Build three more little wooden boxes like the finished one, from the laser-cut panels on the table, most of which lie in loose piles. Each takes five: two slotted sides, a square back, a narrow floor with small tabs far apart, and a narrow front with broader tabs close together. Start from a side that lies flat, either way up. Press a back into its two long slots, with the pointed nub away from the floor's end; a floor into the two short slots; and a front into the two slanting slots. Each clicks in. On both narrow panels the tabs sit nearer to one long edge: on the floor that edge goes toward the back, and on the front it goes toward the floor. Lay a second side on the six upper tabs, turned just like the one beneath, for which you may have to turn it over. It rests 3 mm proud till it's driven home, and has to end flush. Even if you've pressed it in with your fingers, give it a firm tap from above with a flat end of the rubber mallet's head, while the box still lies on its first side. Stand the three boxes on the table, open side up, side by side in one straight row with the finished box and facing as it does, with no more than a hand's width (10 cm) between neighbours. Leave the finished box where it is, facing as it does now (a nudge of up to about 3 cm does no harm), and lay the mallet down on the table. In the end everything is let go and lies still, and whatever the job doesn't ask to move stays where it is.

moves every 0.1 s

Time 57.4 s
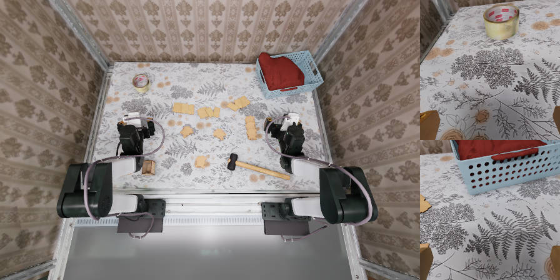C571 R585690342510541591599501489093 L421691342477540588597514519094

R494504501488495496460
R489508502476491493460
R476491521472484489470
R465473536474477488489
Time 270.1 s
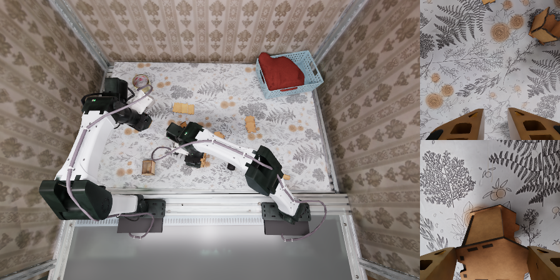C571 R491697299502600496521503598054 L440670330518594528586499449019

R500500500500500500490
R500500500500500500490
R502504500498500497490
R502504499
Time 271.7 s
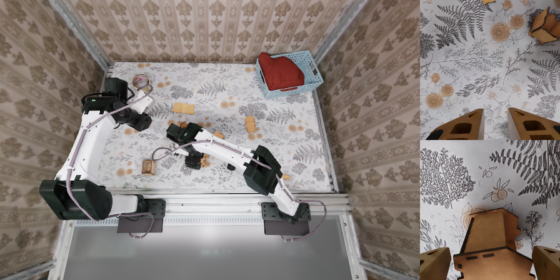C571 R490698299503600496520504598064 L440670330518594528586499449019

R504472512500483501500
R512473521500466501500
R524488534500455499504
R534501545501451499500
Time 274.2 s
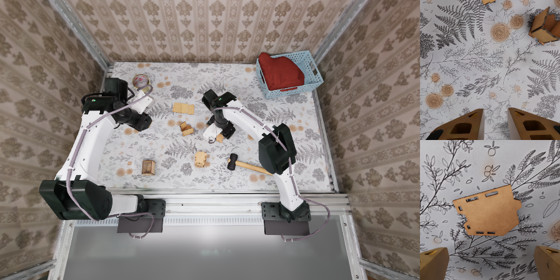C571 R516703332502600498422502562067 L440670330518594528586499449019

R487503492505481502500
R486505486505478502500
R483498484506478503500
R484492486506483504500
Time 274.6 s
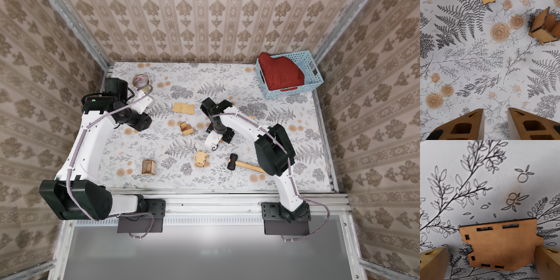C571 R516710327504600498412504548067 L440670330518594528586499449019

R487489487505488504500
R491491492503493503500
R493492494502496503500
R494493495502497502500
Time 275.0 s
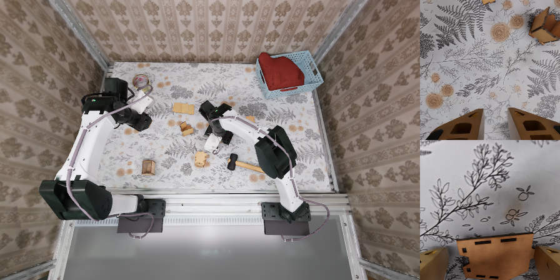C571 R515711326503600501410502543067 L440670330518594528586499449019

R494495494501497502500
R494496495501498502500
R494497494501498502500
R494497494501498502500
R494498494501498502500
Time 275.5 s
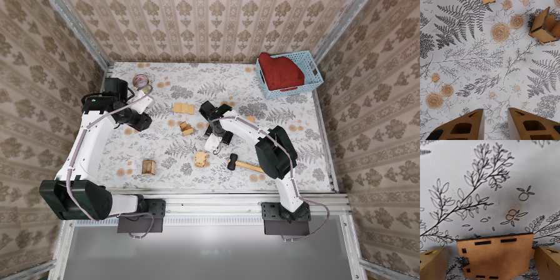C571 R515711326502600502409501542067 L440670330518594528586499449019

R494498494
R494499494
R495499495
R494500495
R494500494
R494501495
R495502494
R495503494
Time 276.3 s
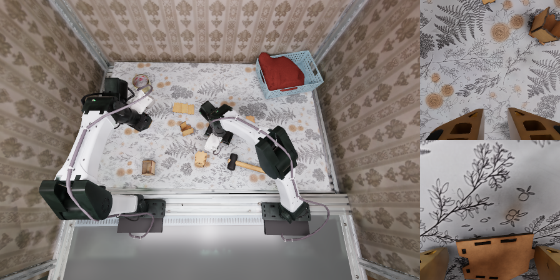C571 R515711326502600502409501542067 L440670330518594528586499449019

R495503494
R495503494
R495503493
R495503494
R495503494
R495503494
R495503494
R495503494
R498493497
R500483501
R500484500
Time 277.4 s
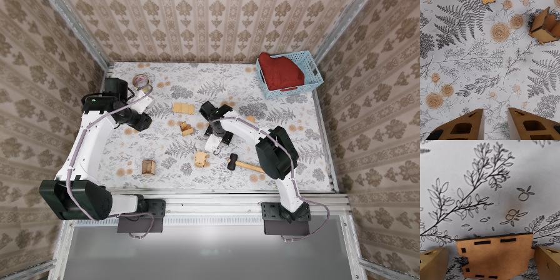C571 R514710326502600503409500541067 L440670330518594528586499449019

R499484499
R499490490496499496500
R499494484494499492500
R500496484494499492500
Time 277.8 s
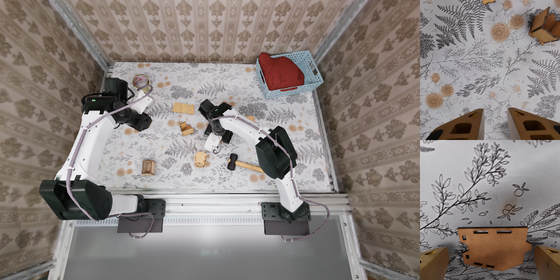C571 R514709326503600501408502540067 L440670330518594528586499449019

R499497486494499492500
R497493490496500493500
R494492496498500495500
R495495496499501496500
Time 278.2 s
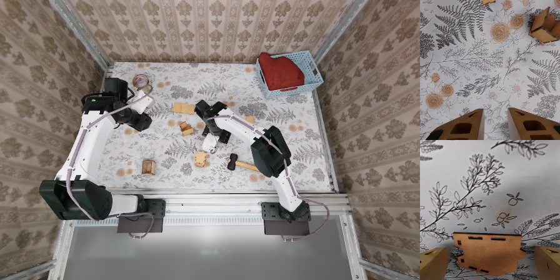C571 R512709326507600499408507538067 L440670330518594528586499449019

R499499492498501497500
R501500491498501497500
R501499492498501497500
R501499492498501497500
R501500492498501497500
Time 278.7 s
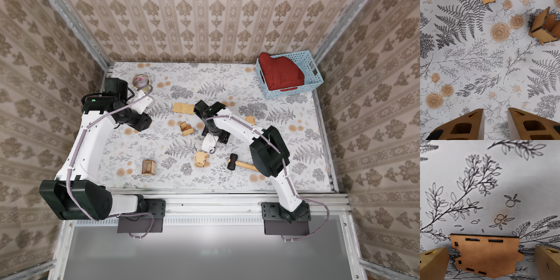C571 R512710326508600499408508538067 L440670330518594528586499449019

R501500492498501498500
R501500492498501498500
R500500492498501498500
R501501492498501498500
R501501492498501498500
R501502492498501498500
R501504492498501498500
R501504492498501498500
R501503492498501498500
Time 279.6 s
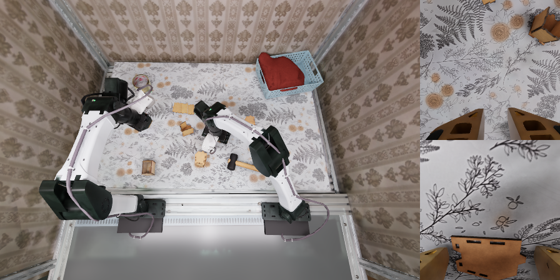C571 R512710326508600499408508538067 L440670330518594528586499449019

R500503492498501498500
R500502493498501498500
R500502493498501498500
R501501494
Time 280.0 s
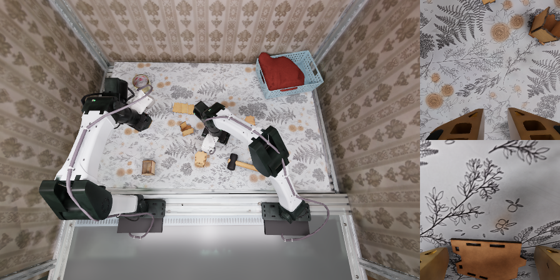C571 R512710325509600499408509539067 L440670330518594528586499449019

R501501494
R501501494
R500492498
R500483501
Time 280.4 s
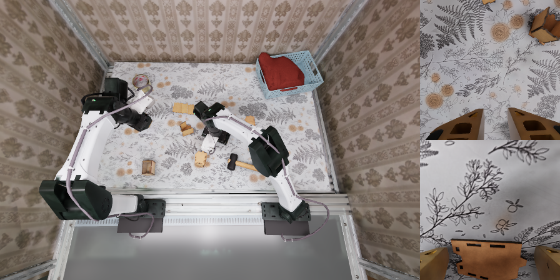C571 R512710325509600498408509539067 L440670330518594528586499449019

R500484500
R500486500
R500496497501499503500
R498501498503499508500
